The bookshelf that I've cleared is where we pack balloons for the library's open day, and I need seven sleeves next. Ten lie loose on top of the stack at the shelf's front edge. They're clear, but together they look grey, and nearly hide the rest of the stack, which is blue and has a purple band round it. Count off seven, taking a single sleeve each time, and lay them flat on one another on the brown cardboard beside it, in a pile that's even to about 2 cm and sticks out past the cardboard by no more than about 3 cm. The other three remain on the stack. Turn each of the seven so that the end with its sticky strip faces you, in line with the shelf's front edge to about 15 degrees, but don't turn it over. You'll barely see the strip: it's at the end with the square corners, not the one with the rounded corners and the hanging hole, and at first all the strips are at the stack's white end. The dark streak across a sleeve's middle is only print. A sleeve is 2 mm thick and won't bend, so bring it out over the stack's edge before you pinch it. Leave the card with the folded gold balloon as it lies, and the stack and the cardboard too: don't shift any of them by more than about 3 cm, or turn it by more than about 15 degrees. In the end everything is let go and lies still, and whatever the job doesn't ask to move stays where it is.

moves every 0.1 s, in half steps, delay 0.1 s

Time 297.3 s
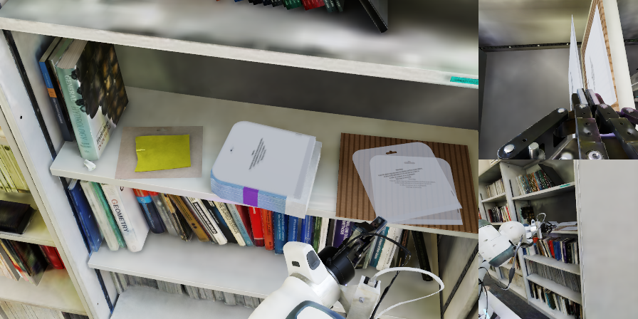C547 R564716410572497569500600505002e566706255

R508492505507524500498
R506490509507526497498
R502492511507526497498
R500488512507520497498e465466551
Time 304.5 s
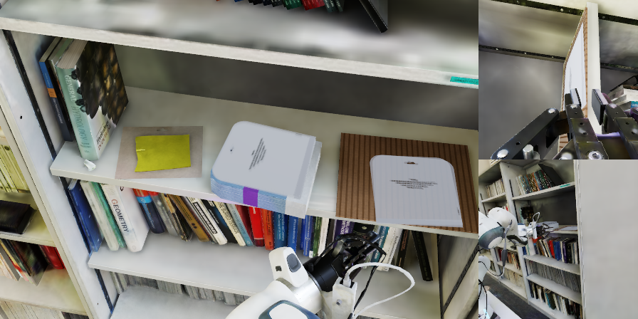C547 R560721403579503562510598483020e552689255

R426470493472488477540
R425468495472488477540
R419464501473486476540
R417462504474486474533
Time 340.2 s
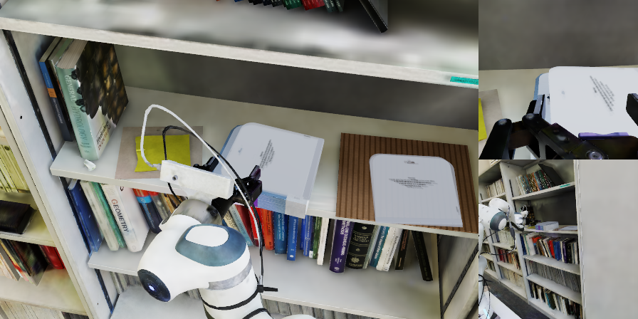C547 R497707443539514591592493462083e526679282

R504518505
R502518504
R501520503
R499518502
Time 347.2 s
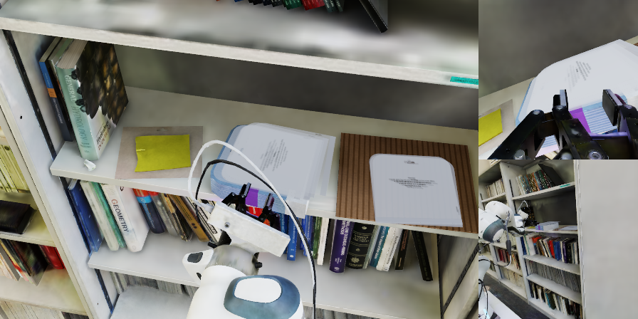C547 R507707421524511596589537473039e548687260

R552498448515482547500
R537496460511484538500
R552502462512484541500
R560508465512482545500
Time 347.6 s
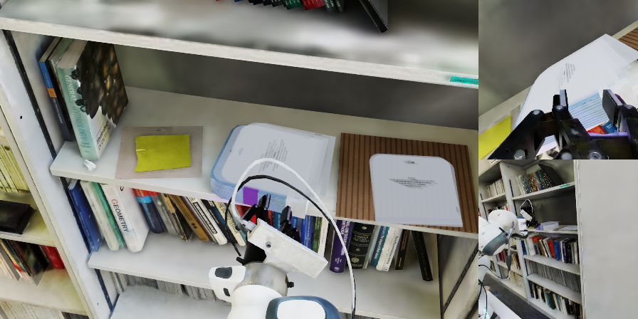C547 R515708415517509598582554481040e560697252

R569514470512480552500
R577516473511478557500
R576514482512478560500
R573510490512478560500
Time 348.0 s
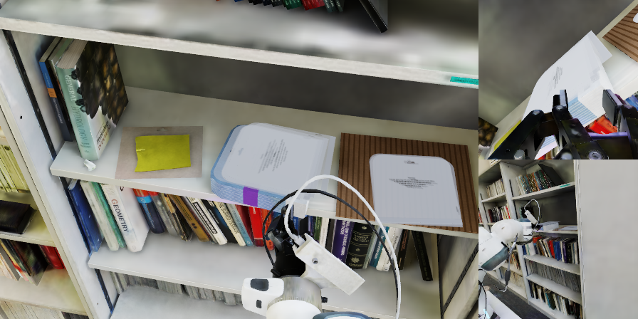C547 R525710410508509599568572488040e567709246

R563508502512478560500
R555508511510478559500
R545506522507476559500
R536506533505476560500
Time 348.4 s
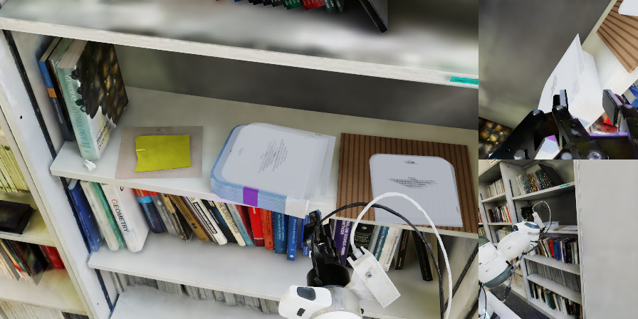C547 R535712408498506600547588496040e573723243

R527504543502476560500
R518504550500476559500
R510504551500476559500e510526570
R504504553498476558500
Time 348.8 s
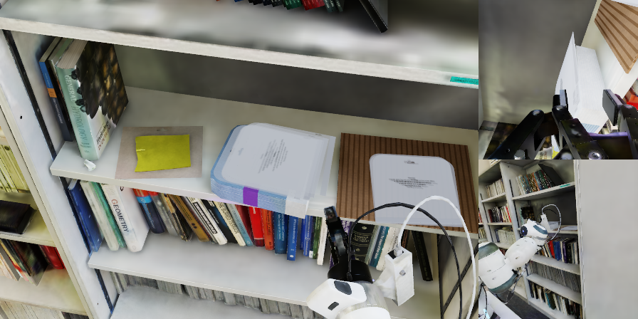C547 R539712411487503599521598500040e576730247

R501504555499484542500
R498504556499490523500
R496502547500494512500
R494502543500494507494
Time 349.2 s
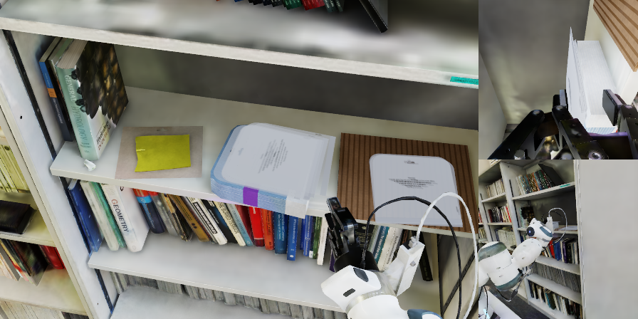C547 R539712417480501598502600500040e576732254

R497506538501496506494
R499508535501496503495
R498510532e496496533
R497510531501498503490
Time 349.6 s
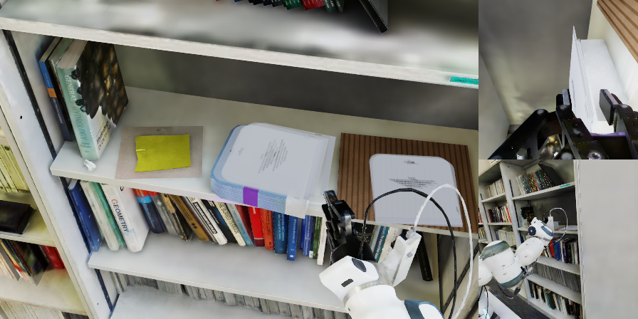C547 R539711421479500598501600500033e576732259

R497512531499498502490
R497512531499498502491e496494533
R499512528
R501514524
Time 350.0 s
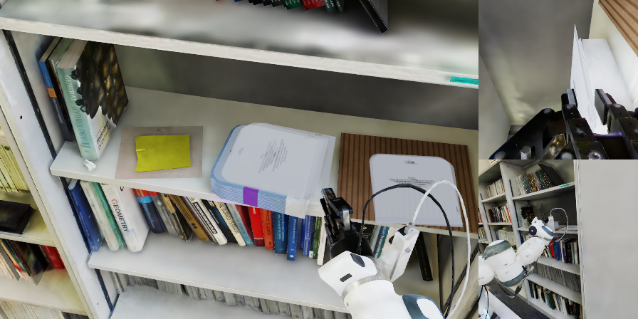C547 R538711423478500598499600500023e576732261

R502514520
R502514515
R500514514
R500514514
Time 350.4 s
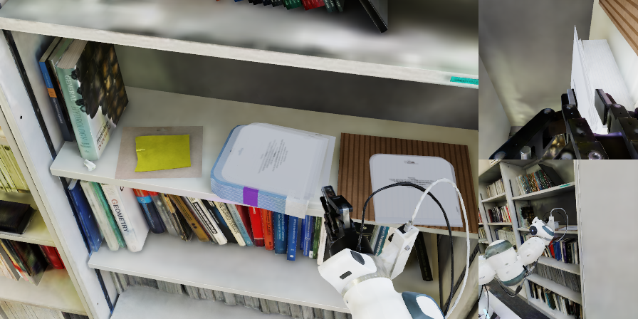C547 R538711424478500598499600500023e576732262

R499512513
R498506511
R498502506
hold
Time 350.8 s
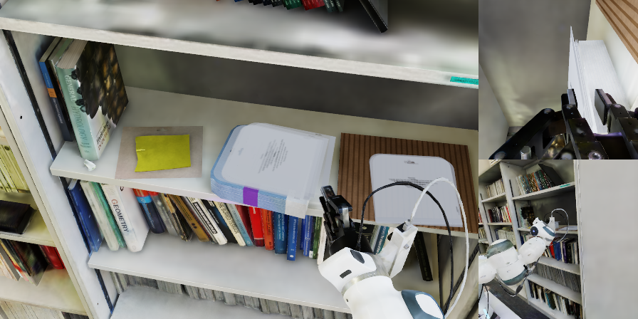C547 R538713425478500597499600500023e575732264

hold
hold
hold
R502502497
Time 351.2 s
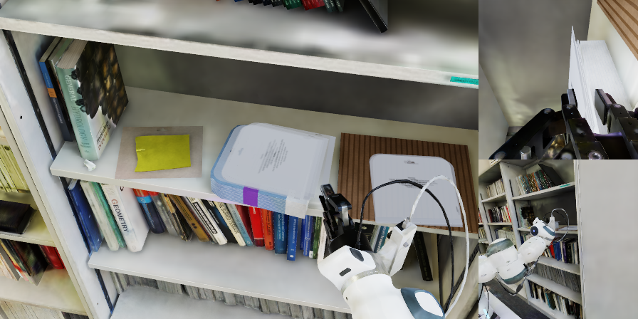C547 R538712426478500597500600500023e575731264

R502502497
R502502497
R502500497
R500500496
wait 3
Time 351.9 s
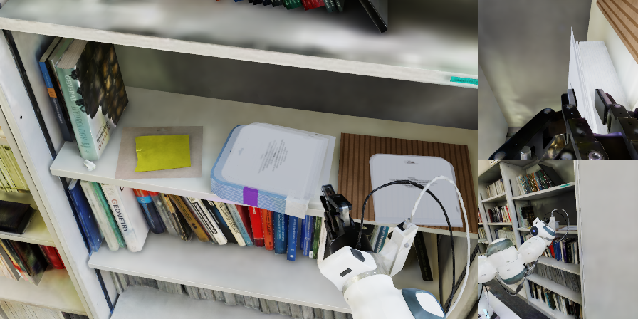C547 R538712426478500598500600500023e575731264

R497500498
R497500498
hold
hold
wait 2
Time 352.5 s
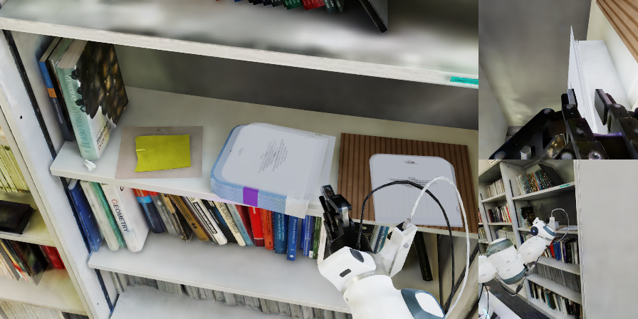C547 R538713425478500597500600500023e575731264

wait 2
R500498500500500500477
R500498500500500500477
R500498500500500500479
R500498500500500500488
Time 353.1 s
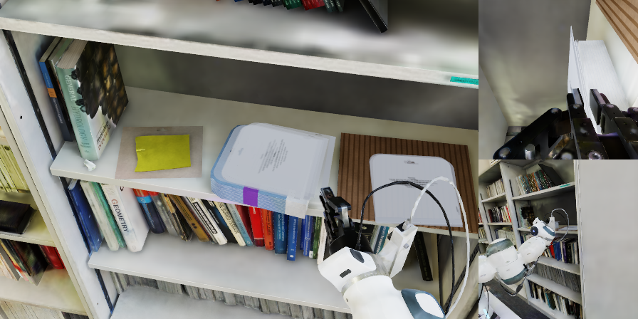C547 R538713425478500597500600500007e575731264

hold
hold
hold
R501478498506500506500
R502460494510500514498
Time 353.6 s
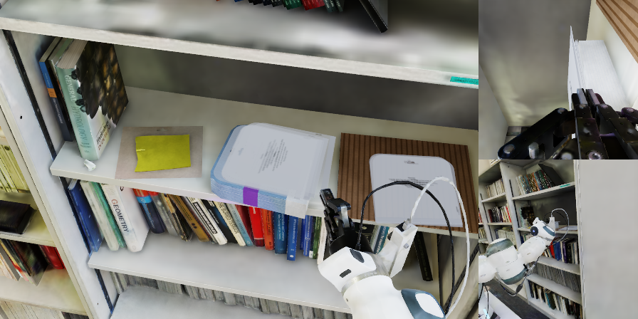C547 R538712425478500597500600500002e575731264

R518454476510516514498
R538460458508534510498
R554478444506546509498e518576431
R563490434507552507498e514558419
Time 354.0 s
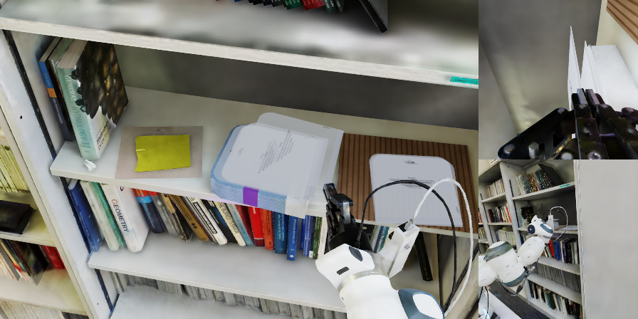C547 R540706423486497599497600502002e576734261

R570498435506554506498
R568500441504556505498
R562498452504558505498e496480443
R556496460505558503498e491454459
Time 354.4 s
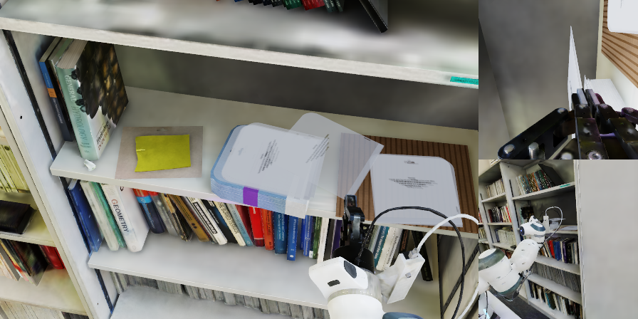C547 R550706416514496599497600504002e577737251

R553496469503558502498
R553494477503558499498
R548490483504558498498e474394507
R545488488504558498498e466380523
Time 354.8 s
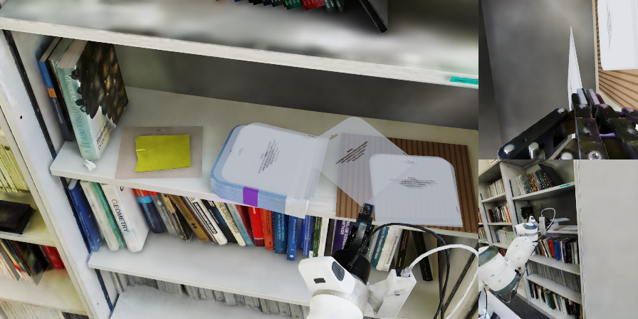C547 R557707411541497591496600505002e576732247

R538490496503558495498
R532492502503558495498
R522506507503556495498e443372575
R515520510501548498498e439380577
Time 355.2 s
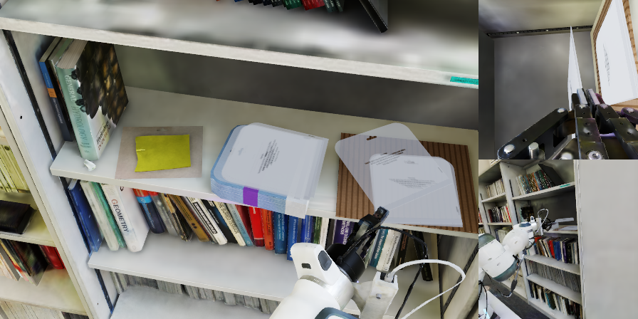C547 R564708409565496576498600507002e572719252

R516524512501542498498
R520510510502532497498
R520504510502528497498e446424548
R518506509501524498498e450434544
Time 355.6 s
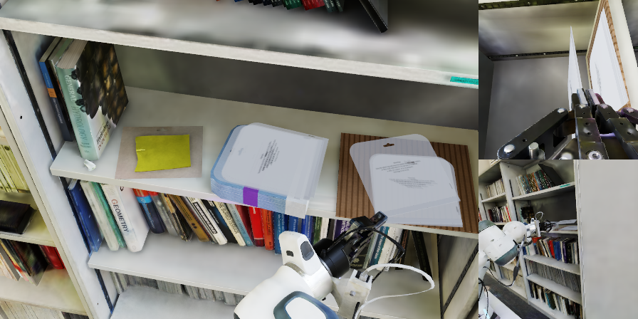C547 R564712410578496563500600507002e566708260

R516510508501524498498
R511508509502524497498
R508510510501524498498
R507510512503522499498e458464554
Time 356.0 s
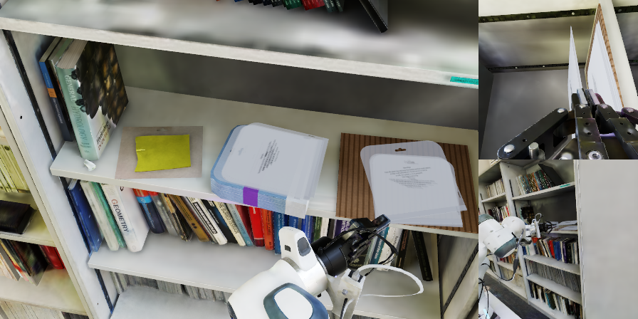C547 R566715409583495555502600507002e561701265

R505506510502516501498e466472542
R505498510502512501498
R506494509500508500498
R507494507500506500498
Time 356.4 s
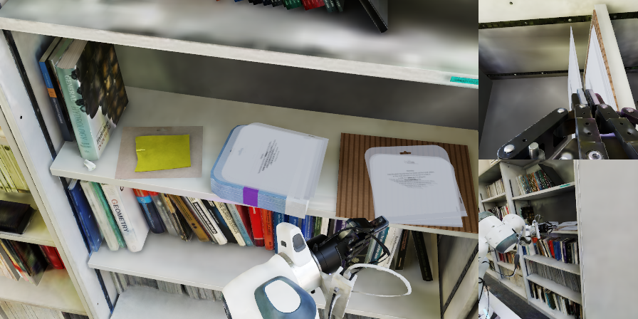C547 R566716410586494550502600507002e558698269

R506498506
R505500508
R503500507
R500500507
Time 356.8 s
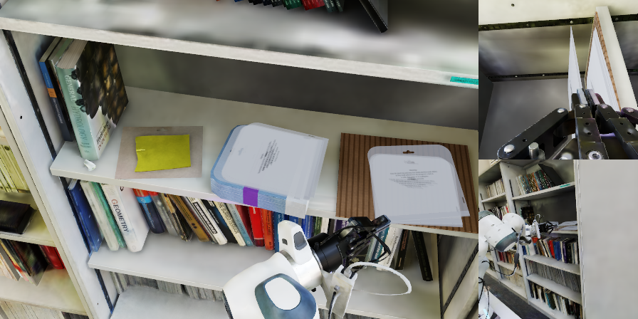C547 R567716410587494549503600507002e557697270

R498500503
hold
hold
hold
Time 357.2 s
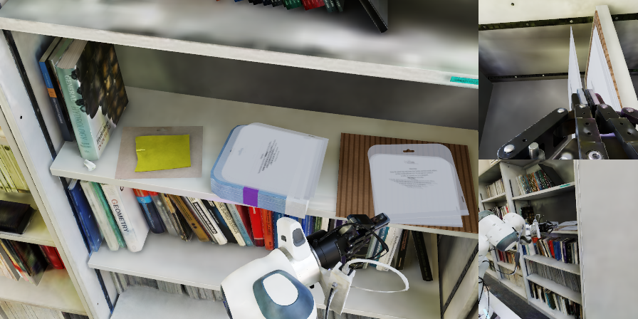C547 R567716411588495548502600507002e557697271

hold
R503524499497500501498
R503548502494500501498
R502556504492500502498
R498552503492498502498
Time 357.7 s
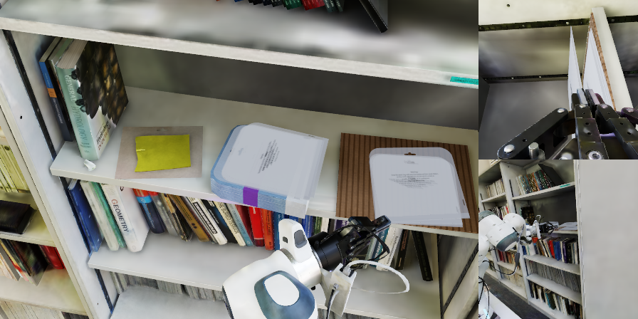C547 R568719411588496547502600506002e557697272

R493534503494498501516
R491518499497498501516e494494501
R491510499497498501515e496494500
R491506499498498499507
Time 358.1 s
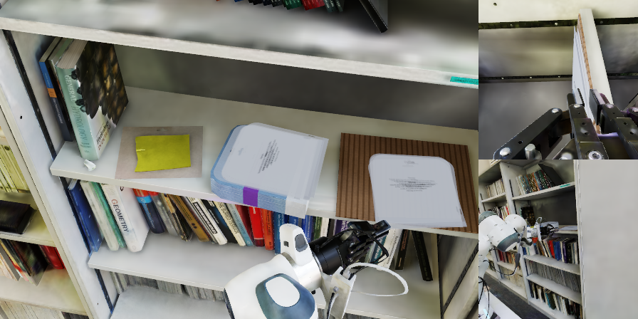C547 R568724412588497547501600503014e557698273

R491504499
R491504499
R493506500
R494506501
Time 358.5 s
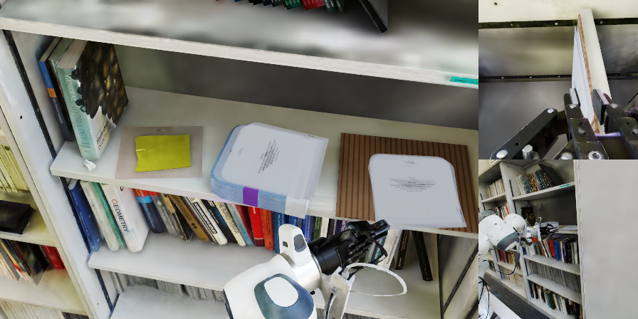C547 R568724412588497547502600503018e556697273

R497504501
hold
hold
R511500476498498503500
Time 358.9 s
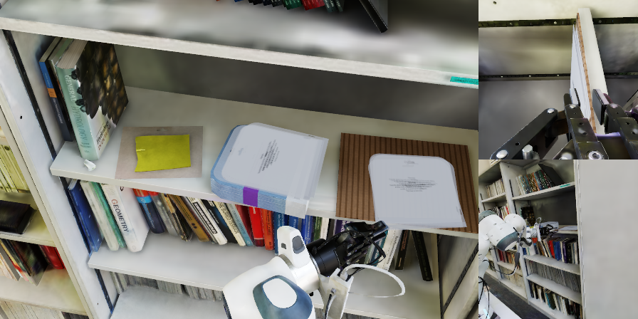C547 R567724411588497547502600502018e556697272

R518500457
R522498450495498504500
R518494457496498502492
R508492472498498503492
R499492490499498502483
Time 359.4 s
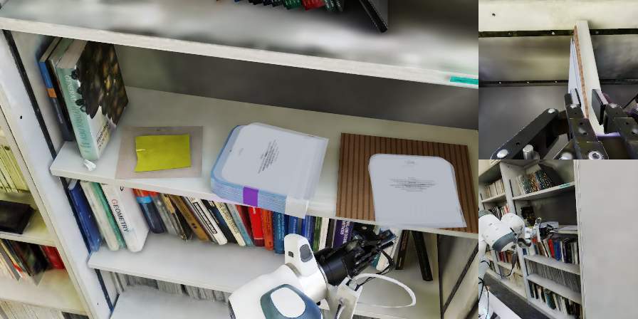C547 R570725406588499547501600501013e557696267

R494492506499498502490
R495492518499498502491
R498492529
R502492534
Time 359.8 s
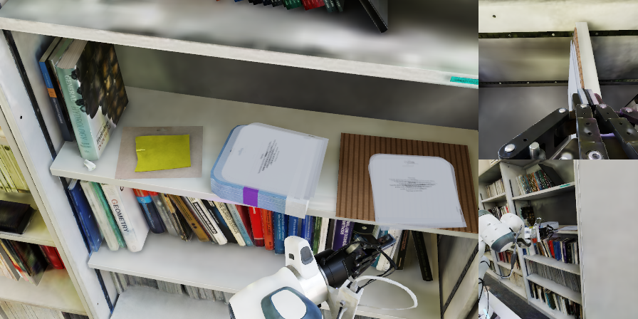C547 R570725406588499548501600501000e557696267

R505492537
R507492530
R505492529
R505492529
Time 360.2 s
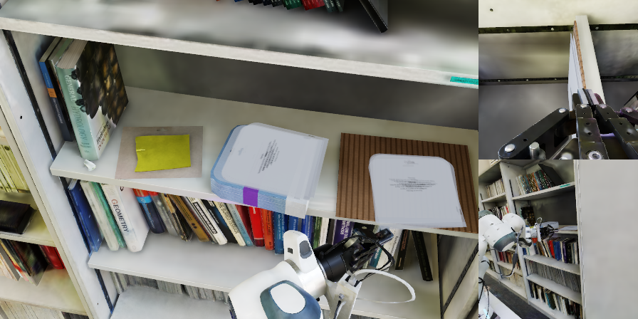C547 R570725409588499548500600501000e557697269

R507492530
R507492530
R507492526
R506492520
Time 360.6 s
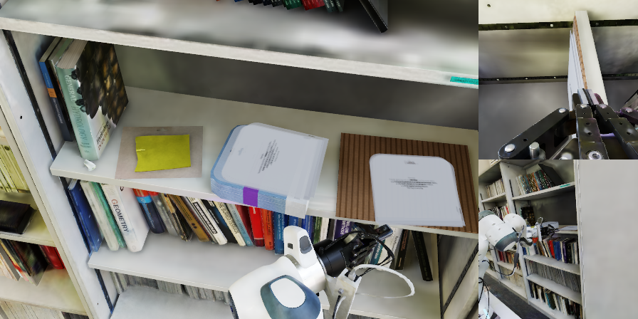C547 R570725411588500548500600502000e557697271

R505492515
R504492512
R504492512
R504492512
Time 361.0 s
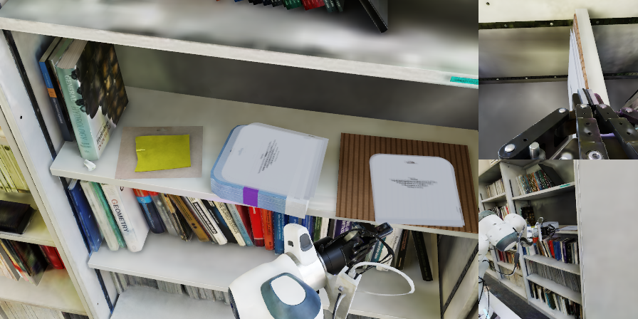C547 R570725412588500548499600502000e556697272

R504494509
R501496506
hold
hold
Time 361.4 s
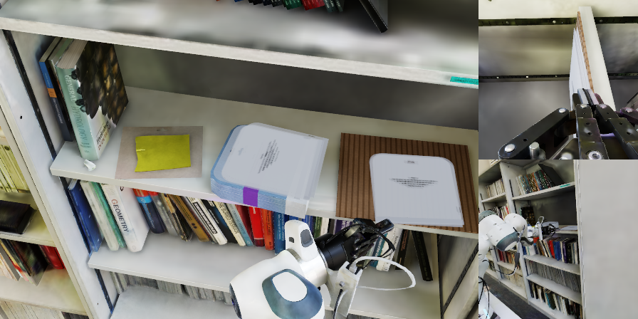C547 R570724414588499548500600501000e556697273

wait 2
R500504500
R500504500
R500504500
R500504500
hold
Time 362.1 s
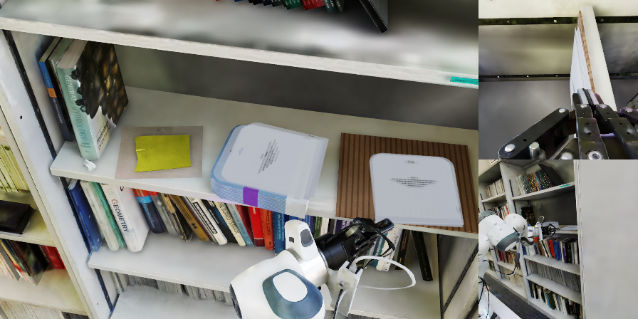C547 R571723414588499548501600501000e556697273

hold
hold
hold
hold
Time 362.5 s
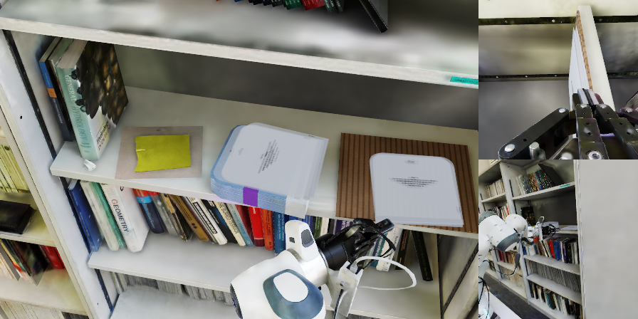C547 R571724414588500548500600501000e557698273

hold
R497498482500500500514
R496498465500500500506
R486496439500500500505
R480492416
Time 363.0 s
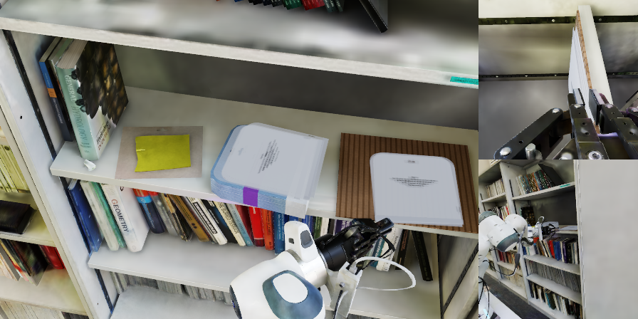C547 R570724413587500548500600500008e557698272

R465488421487496494500
R454488431471492489500
R436486452461488483540
R419484470455484481540
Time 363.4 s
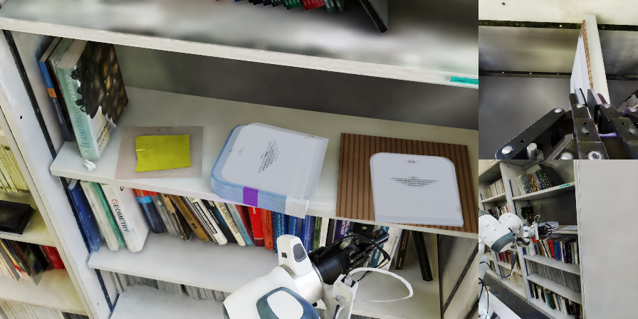C547 R565721405586499552505600494007e558696264

R410484485456482479540
R407482493459484479540
R422488496467488481540
R423488501469490482540
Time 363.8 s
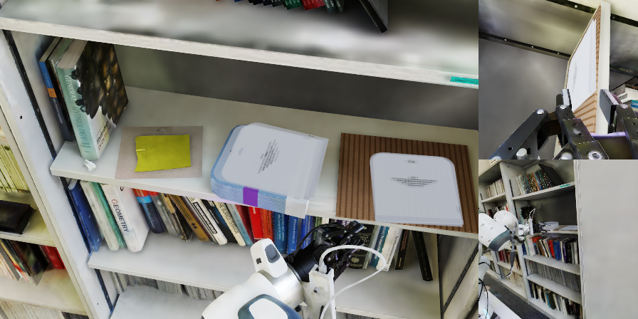C547 R552717404580502560516596476038e556694261

R420488506468490480540
R420488511470490481533
R415486517471488479525
R414484523471488479516
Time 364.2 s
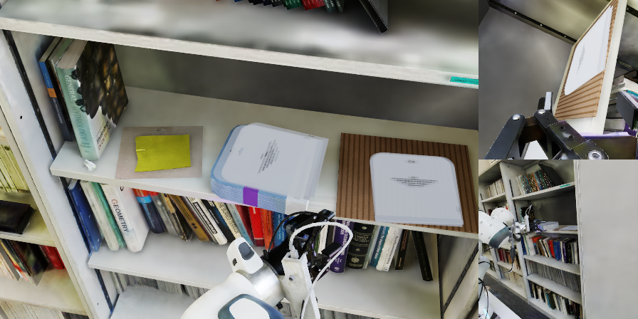C547 R540714405575503566527589464071e554691262

R419484527471490479508
R419482531471490479500
R416480535469490478500
R421482535472490480500e432452525
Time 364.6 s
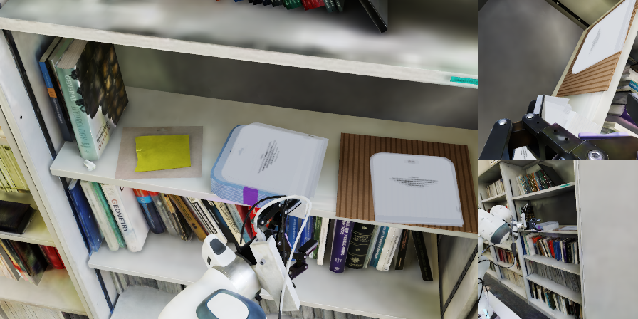C547 R528711409570505571540580456083e550688266

R420480537472490477500e429452526
R419480541471490475500
R431484537475492477500
R431486546474490474500
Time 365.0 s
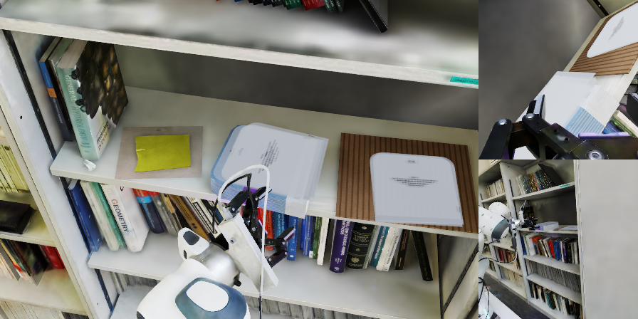C547 R516708414565507576552569449083e544685270

R431490553472488473500
R448496545476490478500
R450496549476490475500
R450496553473488471500
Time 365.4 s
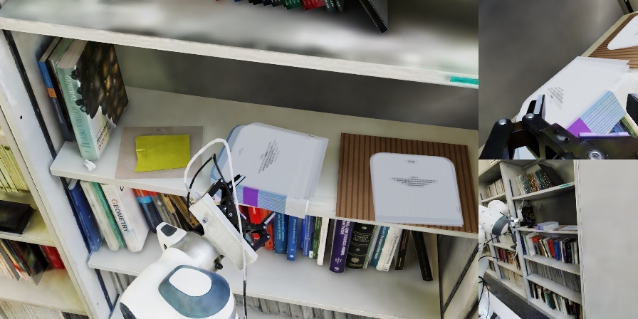C547 R506705421559508580565555447083e538682274

R453498563469484466500
R455500566469482463500
R469502568470482462500
R477504566471482463500
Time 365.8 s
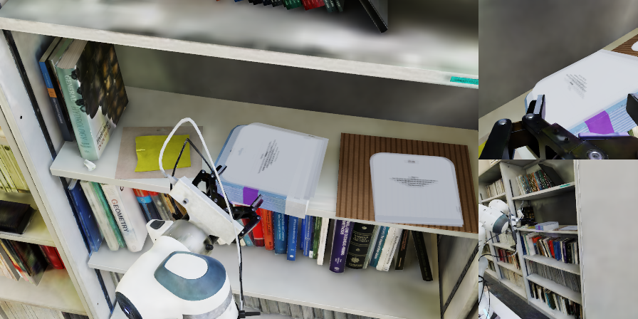C547 R498705429551510585579535449083e534681278

R491506563473482461500
R498504558476482463500
R503500544482486472500
R505498537486486474500
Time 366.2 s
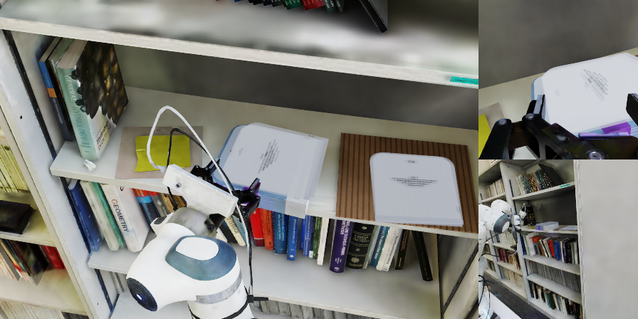C547 R497707438544513589588512454083e532682282

R507498530488486474500
R506500528488488474500
R506500520493492481500
R505502515495496490500
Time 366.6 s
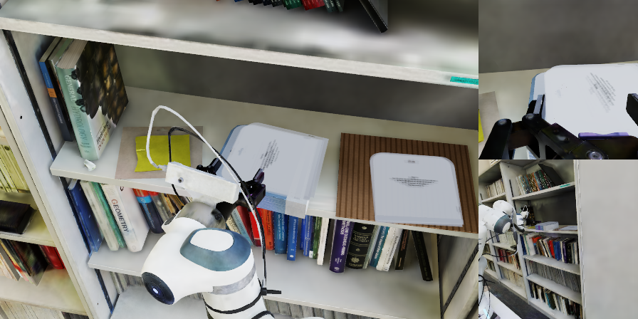C547 R499708442539514591592497461083e532682283

R501504510
R500502507
R501504506
R502504504
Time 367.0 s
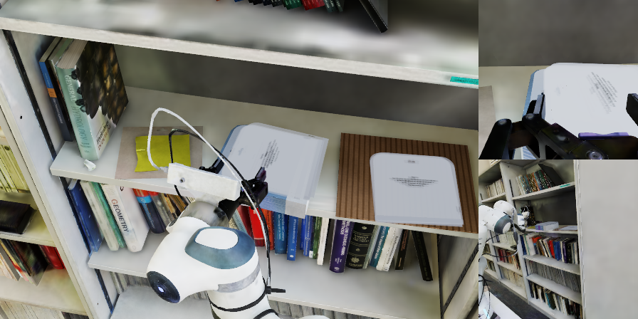C547 R499710443538515591592492462083e532683284

R502504504
R502504501
hold
hold
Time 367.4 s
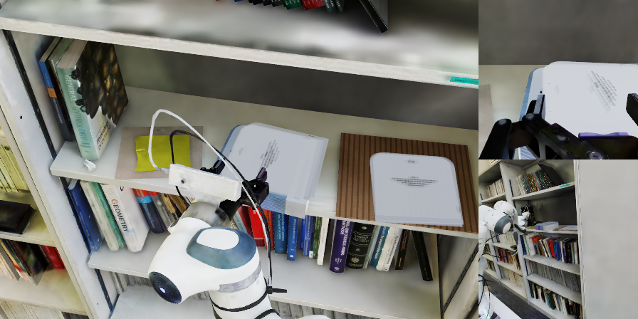C547 R500710444538515591592492463083e532683284

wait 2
R498500499502500504460
R500500500502502504460
R500500500503502502460
R503500499502502501460
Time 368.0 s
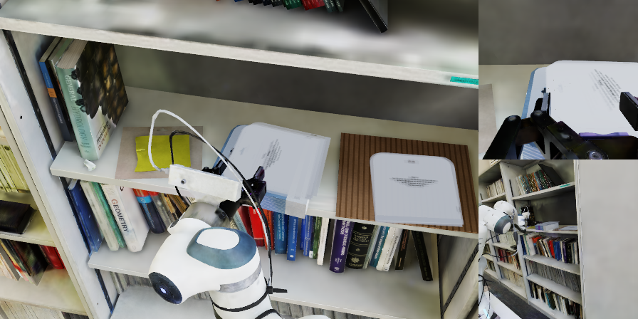C547 R499711444538515591593493463068e532683284

R501498498502502501467
R503498499500500500476
R500500500500500500485
R500500500500500500494
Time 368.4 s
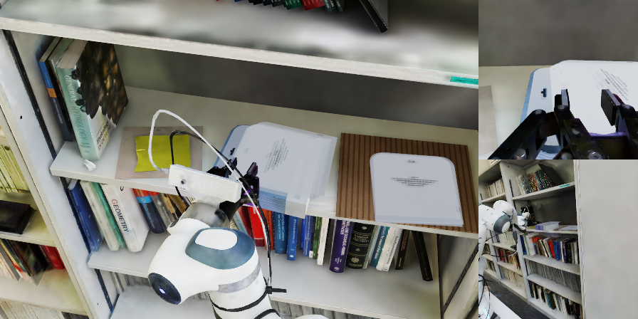C547 R500711444538514591592493462033e531682284

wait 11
R500498500
hold
hold
hold
R500498500500500500482
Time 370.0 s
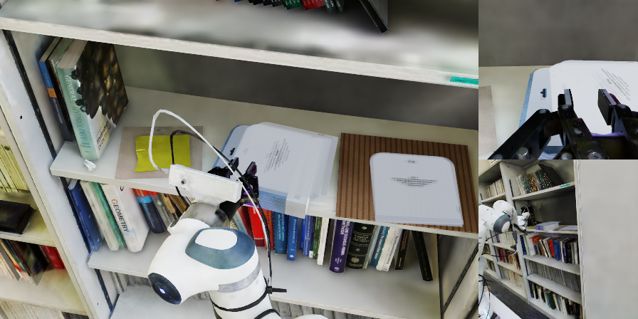C547 R500710444538514591592493462030e531682284

R500498500500500500482
R500498500500500500484
R498500499500500500493
hold
